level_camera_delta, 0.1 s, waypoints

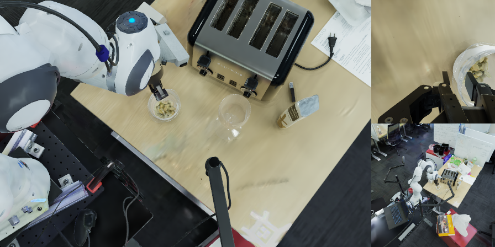R -82 1250 372, 9 98 -17, 51 -19 -84, 27. Camera 1312, 0 98 22, 100 0 0

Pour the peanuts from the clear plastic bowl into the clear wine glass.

R502508498501499499501
